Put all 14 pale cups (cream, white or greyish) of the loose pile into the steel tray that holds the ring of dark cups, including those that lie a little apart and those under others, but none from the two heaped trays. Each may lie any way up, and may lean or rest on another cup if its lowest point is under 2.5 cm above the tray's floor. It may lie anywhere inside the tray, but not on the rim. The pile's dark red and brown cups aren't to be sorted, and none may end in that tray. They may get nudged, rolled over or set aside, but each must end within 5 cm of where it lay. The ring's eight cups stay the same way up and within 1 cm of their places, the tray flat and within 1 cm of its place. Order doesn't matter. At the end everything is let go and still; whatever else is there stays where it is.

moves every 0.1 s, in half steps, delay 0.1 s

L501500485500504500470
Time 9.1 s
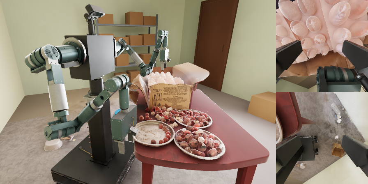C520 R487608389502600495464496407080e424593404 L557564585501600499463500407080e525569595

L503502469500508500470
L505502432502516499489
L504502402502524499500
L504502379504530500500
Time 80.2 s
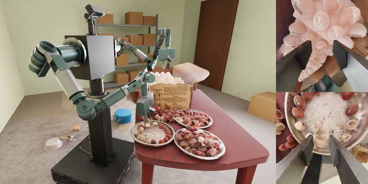C520 R513619457511599506458510410029e445575401 L560562576500600500417500444040e538553626

R472568464e451534488
R491568493
R496548500
R497528499
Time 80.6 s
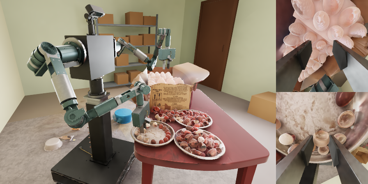C520 R508632450509599506458509410029e435580397 L560562576500600500417500444040e538553626

R498512501
hold
hold
hold
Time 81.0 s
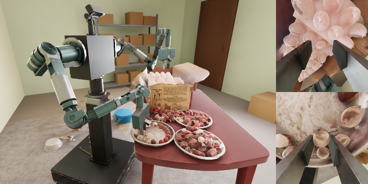C520 R508634450509599506458509410029e434581397 L560562576500600500417500444040e538553626

R500500500500498500514
R500500500500498500510
R499484498
R497470499
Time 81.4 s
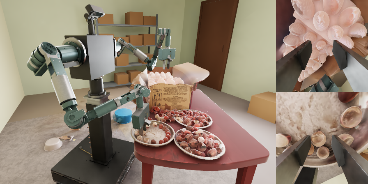C520 R508634450509599506458509410040e435581397 L560562576500600500417500444040e538553626

R506444511500490500500
R513422525499478498500
R543444563495448493500
R566478597495422491500
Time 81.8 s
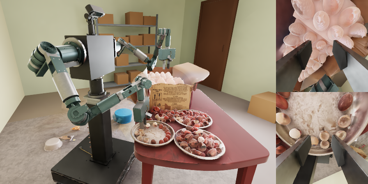C520 R510622454509599506471508405039e441577399 L560562576500600500417500444040e538553626

R571488610493416492500e576466583
R570492615493416492500e571464593
R566494610495420493500
R564496602493424494500
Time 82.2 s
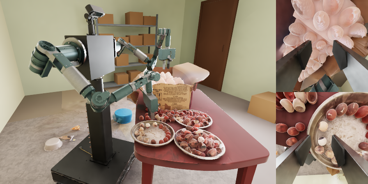C520 R526620480511599508541503409039e457568417 L560562576500600500417500444040e538553626

R550508584493442494500
R538520563496460495500
R520524531497478499500
R505522509
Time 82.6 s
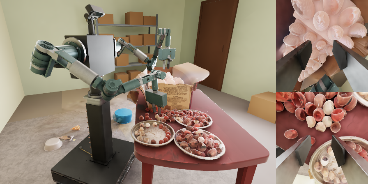C520 R534623493511599508567498426039e464562429 L560562576500600500417500444040e538553626

R501514502
R500504500
hold
hold
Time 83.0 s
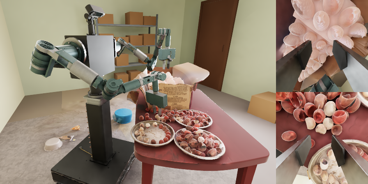C520 R535625493511599508568498427039e464562430 L560562576500600500417500444040e538553626

hold
R500508500
R501516502
R501518502
R501518502
R501512502
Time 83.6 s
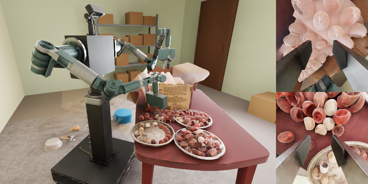C520 R535629494511599508568498427039e464562431 L560562576500600500417500444040e538553626

R501512502
R501516502
R498512501
R499512503
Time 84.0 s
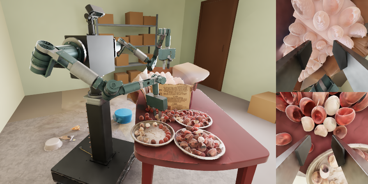C520 R535631494511599508568498427039e463563432 L560562576500600500417500444040e538553626

R501516502
R501518502
R503518501
R503514503
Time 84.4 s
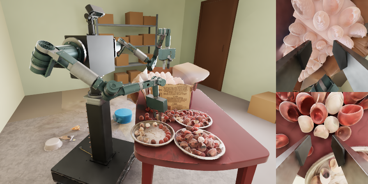C520 R536635494511599508568498427039e463564433 L560562576500600500417500444040e538553626

R507510506
R507506506
R505506507
R503504503
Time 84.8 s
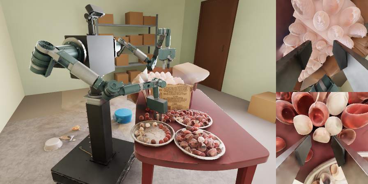C520 R536637495511599508568498427039e463564435 L560562576500600500417500444040e538553626

Re504494494
hold
hold
hold
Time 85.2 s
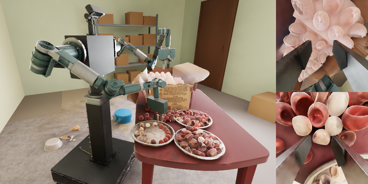C520 R537637495511599507569498427039e463563435 L560562576500600500417500444040e538553626

hold
R500500500502500499495
R500500500501500497495
R500500500500500500493
R500498500500500500493
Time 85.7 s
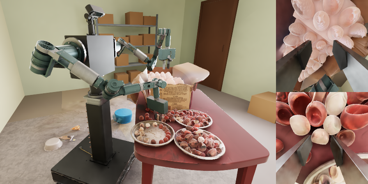C520 R537637495512599508568498427033e463563434 L560562576500600500417500444040e538553626

R501498502499500498493
R500500500500500500493
R500500500500500500493
R500500500500500500495
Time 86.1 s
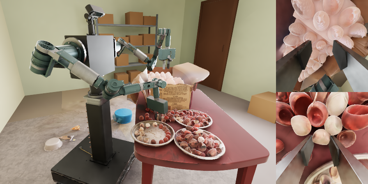C520 R537637495512599508568498427029e463563434 L560562576500600500417500444040e538553626

R497484499500500500495
R497470497500500500507
R496444495
R493424492
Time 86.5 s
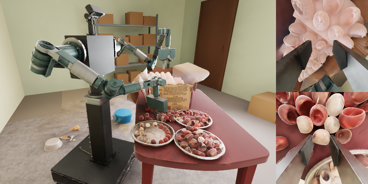C520 R536633495511599507568498427029e464562432 L560562576500600500417500444040e538553626

R481428473500506500500
R470434454500510500500
R452466422501516502500
R437490400501522504500
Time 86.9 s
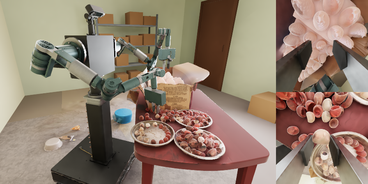C520 R531618488512599508564498423029e463561422 L560562576500600500417500444040e538553626

R431508389500524504500
R433514388500524504500
R447538415500518504500e437544440
R465564440499512503500e443546466
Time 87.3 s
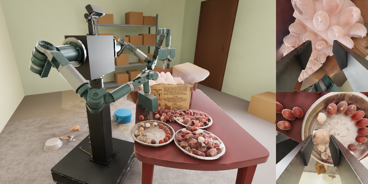C520 R516621464509599506549500413029e452568403 L560562576500600500417500444040e538553626

R478570476501506502500
R493564492
R498544501
R497528499
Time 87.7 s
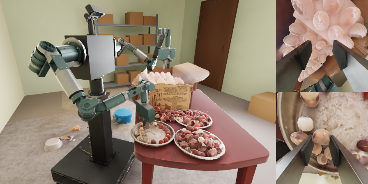C520 R513633461509599506547501412029e445574400 L560562576500600500417500444040e538553626

R498512501
hold
hold
hold
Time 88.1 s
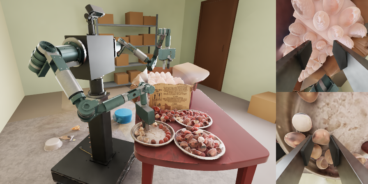C520 R513634462509599506547501412029e444575400 L560562576500600500417500444040e538553626

R502500499500500500514
R500500500500500500509
R499486498
R497472499
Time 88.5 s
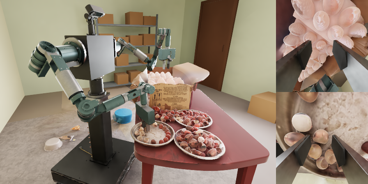C520 R513634461508599506547501412039e445574400 L560562576500600500417500444040e538553626

R500446504500498500500
R505422513
R528444553500488496500
R548470595500478494500
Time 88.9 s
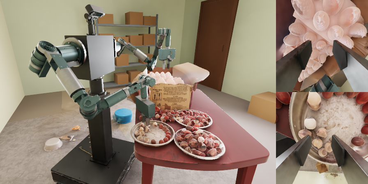C520 R515621466510599506551500414039e450570405 L560562576500600500417500444040e538553626

R553486613499476496500
R556492618499476496500e550482612
R553496613499476496500e540480609
R547496609501478497500
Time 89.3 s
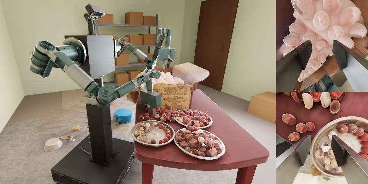C520 R525620487511599507564498423039e459566421 L560562576500600500417500444040e538553626

R535510577499484498500
R525522555499490498500
R513526529
R502524506
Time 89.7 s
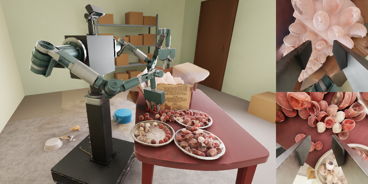C520 R533624502512599508571497430039e464562436 L560562576500600500417500444040e538553626

R501514502
hold
hold
hold
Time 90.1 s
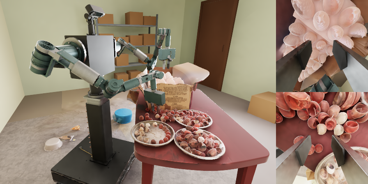C520 R533625502512599508571497430039e464563437 L560562576500600500417500444040e538553626

R500506500
R500512500
R500518500
R500518500
R500510500
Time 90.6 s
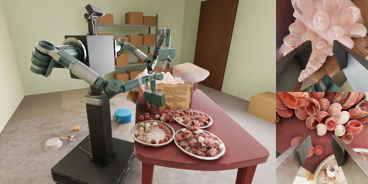C520 R533628502512599508571497430039e463563437 L560562576500600500417500444040e538553626

R501510502
R501516502
R500520500
R500518500
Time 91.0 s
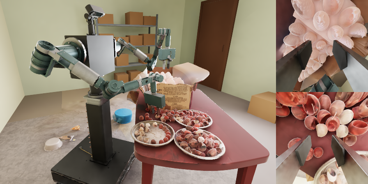C520 R533631503512599508571497430039e463564438 L560562576500600500417500444040e538553626

R503518501e504494499
R503518501e504494500
R502514499
R503512503
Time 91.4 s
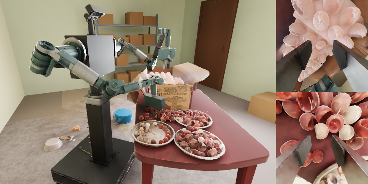C520 R534635503512599508572497430039e463564438 L560562576500600500417500444040e538553626

R507510506
R507506506
R505504507
R505504507
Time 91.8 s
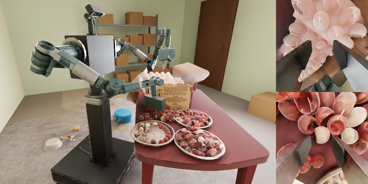C520 R535637504512599508572497430039e463563440 L560562576500600500417500444040e538553626

R504502505
hold
hold
hold
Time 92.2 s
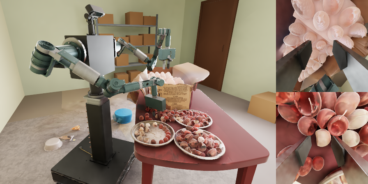C520 R535637505512599508572497430039e463563441 L560562576500600500417500444040e538553626

hold
R500500500500500500495
R500500500500500500495
R500500500500500500493
R500500500500500500493
R500500500500500500493
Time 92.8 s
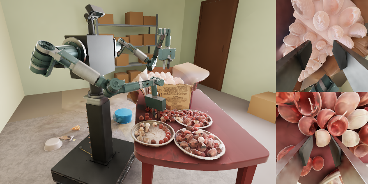C520 R535637505512599508572497430031e463563441 L560562576500600500417500444040e538553626

R500500500500500500493
R500500500500500500493
R500500500500500500493
R500498500500500500493
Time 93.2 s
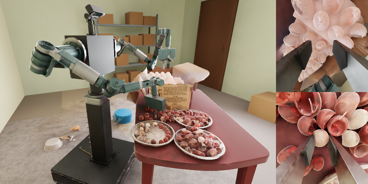C520 R535637505512599508572497430025e463563441 L560562576500600500417500444040e538553626

R500498500500500500495
R500500500500500500495
R500500500500500500507
hold
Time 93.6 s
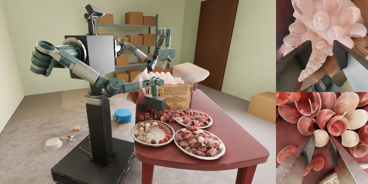C520 R535637505512599508572497430025e463563441 L560562576500600500417500444040e538553626

R497486499
R497470497
R496444495
R493424492
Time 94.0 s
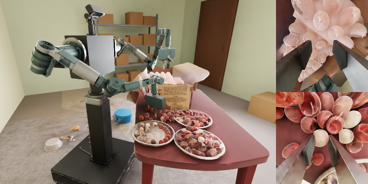C520 R534631504512599507572497430025e464562439 L560562576500600500417500444040e538553626

R491424469
R485434448
R481466409499500503500
R480492384
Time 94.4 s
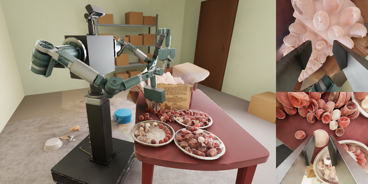C520 R531617494511599508572498431025e463561427 L560562576500600500417500444040e538553626

R478504372497500503500
R475510369
R483536397
R487562426
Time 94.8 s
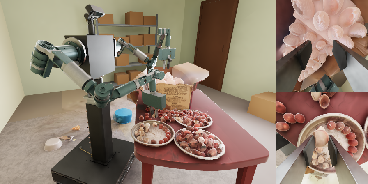C520 R527621468510599506572497430025e457565410 L560562576500600500417500444040e538553626

R489568464e470536488
R493564488e480534510
R498544501
R498526501
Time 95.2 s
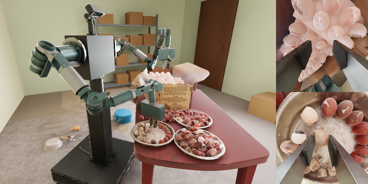C520 R525632464509599506572498431025e452570406 L560562576500600500417500444040e538553626

R498512501
R498504501
hold
hold
